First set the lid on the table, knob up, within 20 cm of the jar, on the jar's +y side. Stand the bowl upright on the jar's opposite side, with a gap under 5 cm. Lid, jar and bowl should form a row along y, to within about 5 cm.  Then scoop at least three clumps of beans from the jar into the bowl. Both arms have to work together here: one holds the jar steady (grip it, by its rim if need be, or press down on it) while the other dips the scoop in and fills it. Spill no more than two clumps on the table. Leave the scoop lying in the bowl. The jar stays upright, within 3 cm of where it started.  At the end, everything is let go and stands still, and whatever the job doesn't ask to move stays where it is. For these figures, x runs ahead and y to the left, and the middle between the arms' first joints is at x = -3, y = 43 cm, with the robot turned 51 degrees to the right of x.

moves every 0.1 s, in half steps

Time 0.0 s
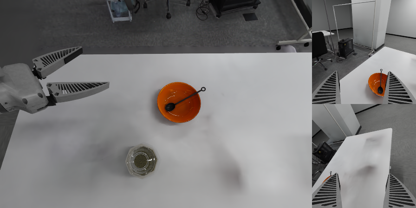C570 R533584191562561549530540413119e411553124 L462577304572538558563500422119e330542208

L518518476498508503500e500506510
L561566413491526511500e503518535
L595622330486550522500e507530566
L591660274485564532500e509534586
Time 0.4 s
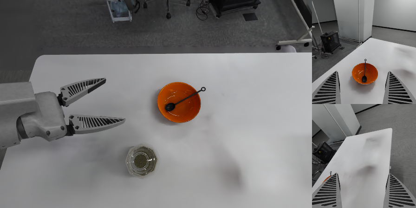C570 R533584191562561549530540413119e411553124 L476594280579549537543499410119e331546215

L549670262490568538500e511532593
L506652297494560536500e512522583
L485604374499540524500e507512556
L487546452501516511500e503504525
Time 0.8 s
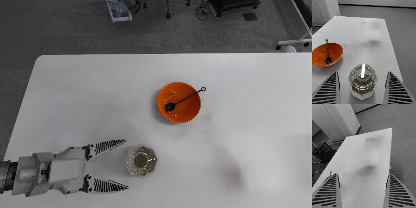C570 R533584191562561549530540413119e411553124 L478618245575565507510500400119e333550228

L495512491
hold
hold
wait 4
R501500508502500501500e503502502
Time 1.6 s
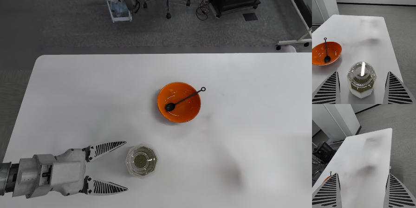C570 R534584191562561549529540413119e411553125 L478619244575566507509501400119e333550229

R503504528508498503500e511510506
R506506561516496505500e520518513
R509506593524494508500e532526520
R509506621530492511500e547534527
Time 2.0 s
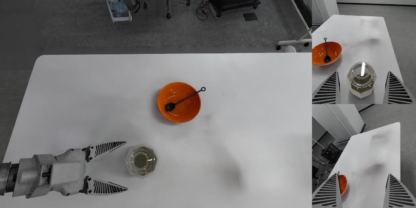C570 R534586204557558558529552420119e416557128 L478619244575566507509501400119e333550229

R508508643531490512500e558538533
R500508665532486517500e569540539
R491508681531482519500e582542544
R484510686525480520500e590538547
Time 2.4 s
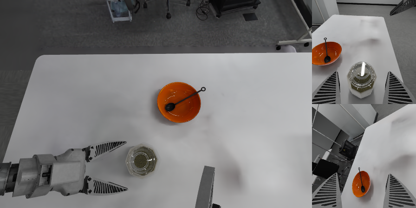C570 R531590238542551575529571436119e429564135 L478619244575566507509501400119e333550229

R469516686521478522500e593532550
R461526680514478521500e597526551
R453542667504478521500e600520550
R454556647496478518500e605512551
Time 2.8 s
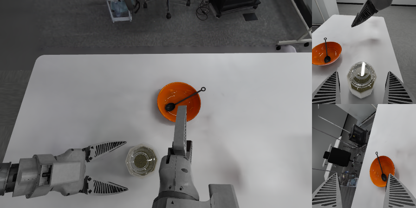C570 R519598273520550584526580446119e447569145 L478619244575566507509501400119e333550229

R464572621489482514500e604504549
R477590591481486511500e604498546
R497602559474490507500e602490542
R521608529470494502500e596484540
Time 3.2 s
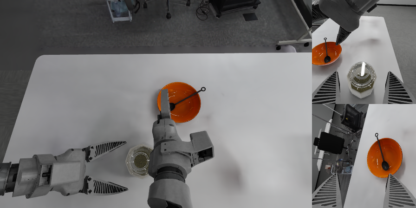C570 R511618290507563577525574438119e465568153 L478619244575566507509501400119e333550229

R546608506468498498500e590480535
R565602485470502497500e582478528
R580588469471506495500e573476524
R585574460473508492500e561478520
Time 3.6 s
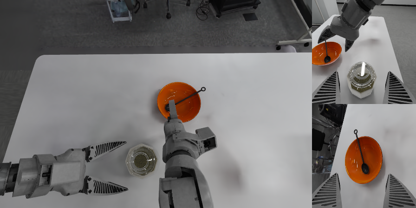C570 R521639286508578562525559423119e480564158 L478619244575566507509501400119e333550229

R579556460478508493500e549480513
R566538468484508495500e537484508
R546518480491506495500e522490504
R522504492e510496500
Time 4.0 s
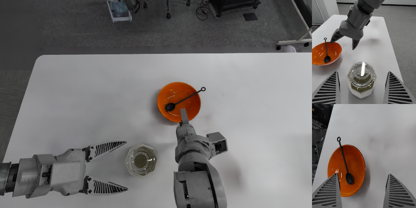C570 R531646281513583554524550417119e486562160 L478619244575566507509501400119e333550229

R507500498
hold
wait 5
R501510506500500500490 L508510503500500500490
R501520511500500500490 L513520505500500500490
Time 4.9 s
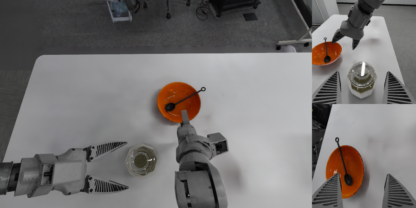C570 R532648280513584553523550416110e486561161 L478621245574566507509501400111e334551230

R502522517502500501481 L516526505500500500492
R504522518501500498481 L519524505
R505522517501500498481 L520524503
R500510513500498500481 L514514501
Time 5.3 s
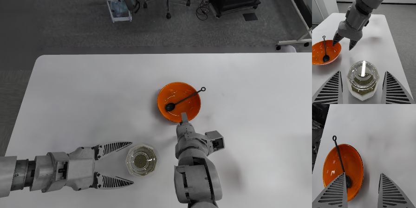C570 R532652283513583554523550417078e486561165 L481626246574567507509501400107e337553231

R503512512500498500481 L514512501500500497493
R502518517501498498481 L520516500500500497493
R501522518501498498482 L523522500
R502520520501500498490 L523520503
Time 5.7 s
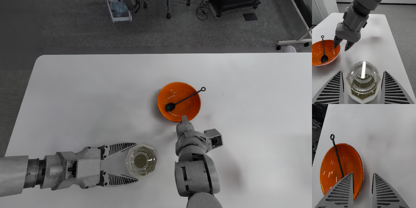C570 R532656285513583554523550417047e486559169 L484630247574566508509502400099e339555231

R504520518500500500492 L522518502
R504518518500500500494 L523514500
R504516518 L523512500
R502514517 L520512500
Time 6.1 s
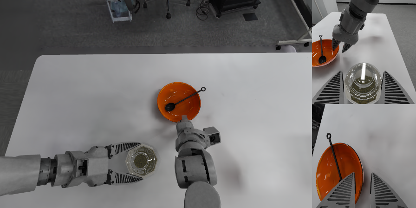C570 R533661288513583554523550417039e486558174 L488633247575566508509502400099e343557232

R503506512 L513506500
R501500508 L507502498
R501498506 L504498498
R500498503500498497490 L502498497498500499490
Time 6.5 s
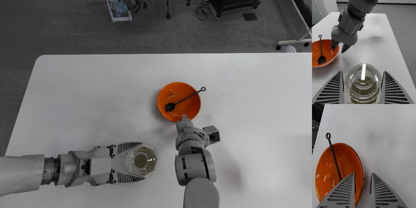C570 R533661289513583554523550417037e485557176 L488634247575566508509502400097e344558232

R500498503500498497490 L502498497498500499490
R500498503501498498481 L502498497498500499481
R499500502500500500482 L501500498500500500481
R500500500500500500485 L500500500500500500481
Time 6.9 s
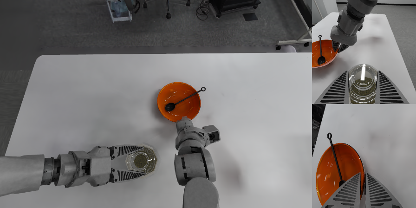C570 R533661289513583554523550417008e485557176 L489633247575566507509501400068e344558232

R500500500500500500491 L500500500500500500481
R500500500500500500495 L500500500500500500481
R500500500500500500495 L500500500500500500481
R500500500500500500495 L500500500500500500490
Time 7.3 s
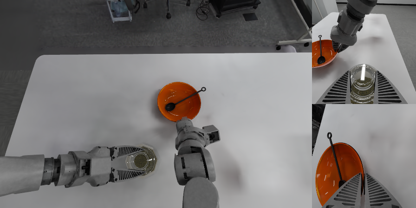C570 R533661289513583554524550417006e485557176 L489633247575566507509501400061e344558232

L500500500500500500490
R500488500 L500482500500500500490
R500476500 L500464500
R498470499 L500454500
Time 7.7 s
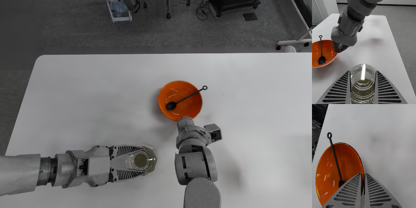C570 R534658289514583554524550417006e486557175 L489629247575566508509501400061e344558232

R494472498 L497456498
R494484498 L497474498
R494496498 L497492498
R494502498 L497502498
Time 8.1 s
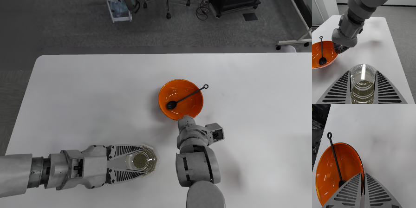C570 R534655289514583554524550417006e486558173 L489624247575566508509501400061e344558232

R493502499
R493502499
R496502499
hold
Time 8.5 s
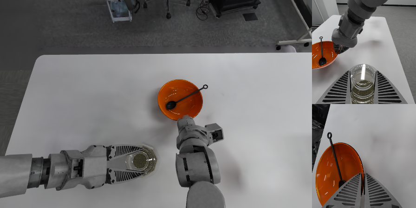C570 R533655289513583554524550417006e486558172 L489624247575566507509501400061e343558232

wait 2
R500500487 L487500500
R501500476 L477498500
R503500467 L473498502
R503502467 L473498499
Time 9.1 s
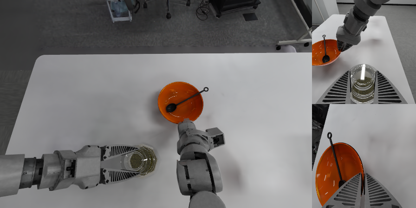C570 R534655285513583554524550417006e486559168 L485624247575566508509501400061e340555231

R502502468500502500495 L473498499
R500502467 L474496497
R503500467 L474496497
R505500471 L477498497
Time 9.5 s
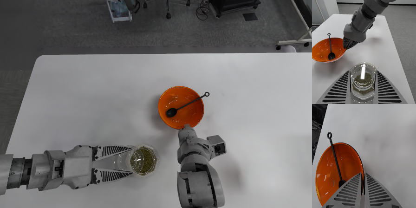C570 R534654279513583554523550417006e486561162 L479624247575566508509501400061e334551230

R504502472 L477498497
R502502471500502500495 L476498499
R503502467 L473498499
R503502467 L473498499
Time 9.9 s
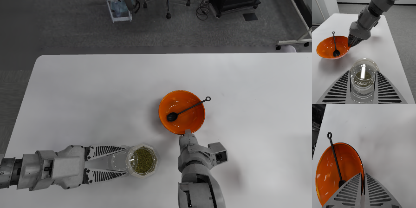C570 R534654274514583554522551417006e486562156 L474624247575566508509501400061e330547229

R504502465498502499495 L473498499
R503500467 L474498497
R502500468 L474498497
R505500474 L478498498
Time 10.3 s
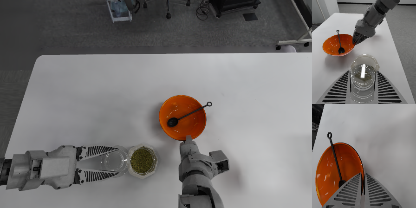C570 R534654268514583554522550416006e486563150 L469624247575566508509501400061e325542228

R504502472500502500495 L478504498
R503502470 L478510498
R503502467 L476516499
R505500468501502498495 L476516499
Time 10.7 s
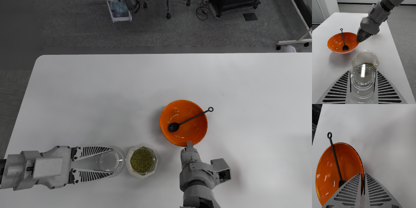C570 R535654262514583553521550416006e485563145 L464626247575566507509501400061e322539227

R503500470 L477514500
R505502468500504500495 L477514500
R505500468 L477514500
R504500472 L480512500
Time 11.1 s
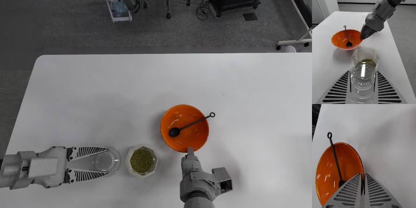C570 R535654256515583553520550416006e484563140 L460629247575566507509501400061e320536227

R504502472 L487518500
R505502471 L492524501
R505500471 L493526502
R503500470 L496524505
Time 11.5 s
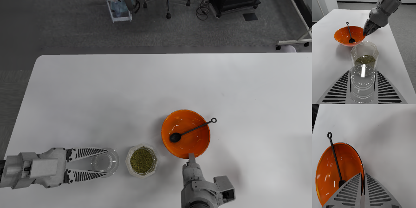C570 R536654251516583553520550416006e484562135 L457634246574566507508501400061e320535227

R502500468500502500495 L498524506
R501502470 L498524506
R502502468 L498524506
R504500475 L499518504
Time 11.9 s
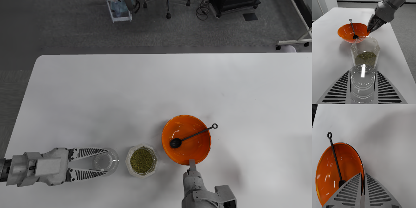C570 R536655245516583553519550416006e484562130 L456639246574566507508501400061e320536227

R504500475 L502520504
R503500474501502498495 L503522502
R503502470 L503524505
R503502467 L503524505
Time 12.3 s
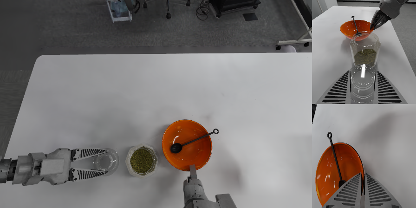C570 R536655239516583553519550416006e483561125 L455644246574567507508501400061e322538228

R505502468500502500495 L505524507
R503502470 L505524507
R503502470 L505524507
R504500475500502500495 L505520504
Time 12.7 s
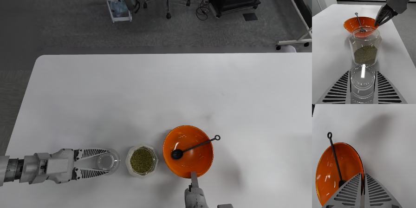C570 R537655233516583553518550415006e482559120 L455650246574567507508501400061e323540228

R504504475 L505520504
R505506474 L505524507
R503506470500504500495 L505526507
R503506470 L505526507
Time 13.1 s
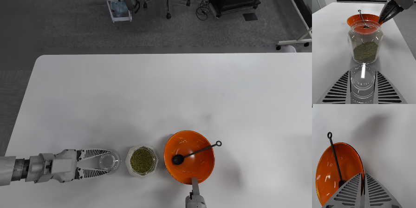C570 R537656228517583552517550415006e482558116 L454655246574567507508501400061e325542229

R502508471 L505526507
R503508470 L505526507
R504504478 L505518507
R503512490 L505518507
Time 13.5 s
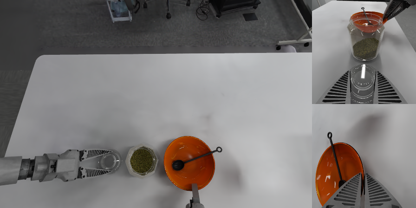C570 R537658223517584552517550415006e481556113 L454661246574567507508501400061e327545230

R504518498 L506522505
R503526500 L508526506
R503516502 L507516508
R503504505 L507504508
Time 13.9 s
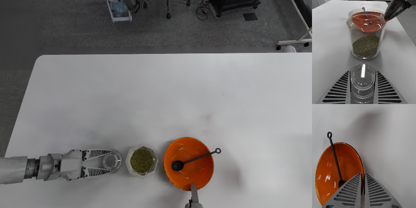C570 R537661223517584552516550415006e481557114 L455664246575566507508501400061e329547230

R505500504 L503502505
R505500504500500497530 L502502504500500500529
R503500502500500497530 L502502504500500500529
R503500502500500497523 L500500503500500500521
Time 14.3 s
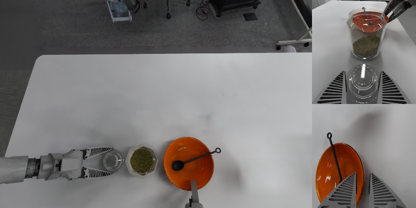C570 R538661223517583552516550415033e480557114 L455664247575566507508501400087e329547231

hold
hold
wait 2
R502474484 L496456502
R506450469 L493410502500504497500
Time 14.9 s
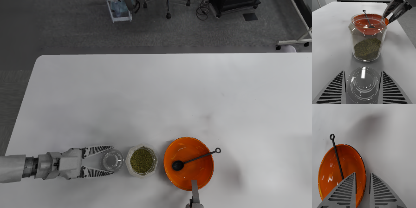C570 R538657222518583553517550415034e481556112 L455658248576565507508501400089e328545232

R510440467498496503500 L504414501497518490508
R508442473496492505500 L519442502495530486508
R509456495498490503496 L524464511498526486510
R513472510496488502500 L525476514499518489507
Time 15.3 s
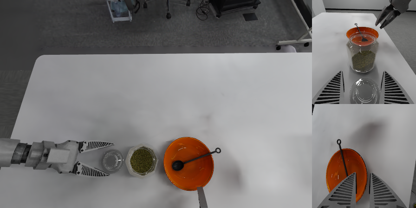C570 R540648219514584552520549415032e486551109 L458648248580559493492498400099e325541239

R512478520498488503500 L520482510499516492500
R514478524498488503500 L520482513500516490500
R511484519499492502500 L515486510501512493500
R511482521499492502500 L517486511501512493507
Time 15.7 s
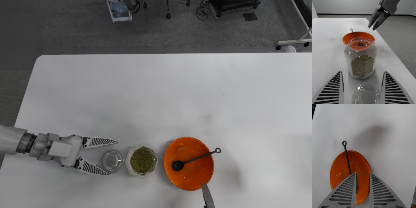C570 R543645223509586551526547416030e492551114 L461645249582555484483498402102e327543245

R507484521499490504500 L518484509499514492507
R510480526499490504500 L519482515500514490505
R512480527498490503500 L519482515500514490500
R508482522499492502500 L516486512501512493500
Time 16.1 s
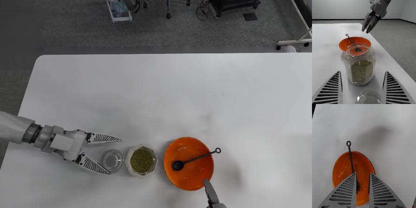C570 R545642227505587550530546417030e497550120 L464642250583550476473498404107e330544251

R508482522500492503494 L517486511501510493507
R505486519499490504494 L517486508499512492507
R508482522499490504500 L515486507499512492500
R510482520500492503500 L515486510501510493500
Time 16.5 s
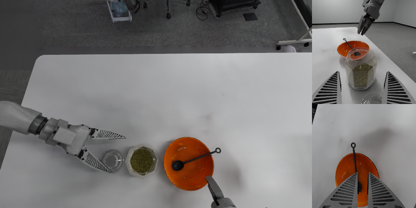C570 R547640230500587549534546418023e501550126 L467640252583546469466498406113e334546256

R506484518500494503500 L513488505499510494500
R503486515500494503500 L512490504499510494500
R500490513499494502500 L511492506499508494500
R500490513 L509490505501506496507
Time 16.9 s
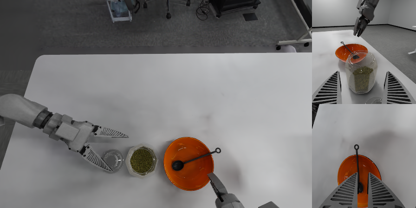C570 R548638232498588548537545419023e504549130 L469638253583543464460499408114e337547259

R501490511500496503500 L510492503501506496507
R500492510499494504500 L509492502498506496500
R499490512500494503500 L508492503498506496500
R500488513 L508492503501504496500
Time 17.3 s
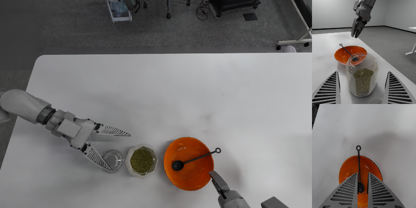C570 R549637234496588547539545420023e506548133 L470637254582541461457499410118e339548261

R498492509500496503500 L506494502501504496500
R497496508 L506496499
R500492510 L507494501500504497500
R498494509500496503500 L506494499500506497500
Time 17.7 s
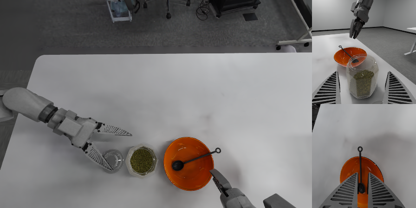C570 R550636235494588547540545420023e507548136 L471636254582539458455500411118e341549262

R498494506 L506494502
R499492507 L506494502500504497500
R499494507499496502500 L504494501
R498496506 L504494501500504497500
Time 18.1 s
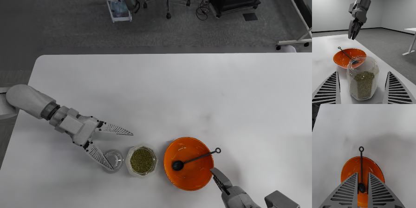C570 R550635237493588546541545421023e508547138 L472635254581538456453500412118e343549264

R501494508 L504494501500506497500
R501496506500496500500 L506496502500506497500
R498496503 L506496502
R499496502 L504496501
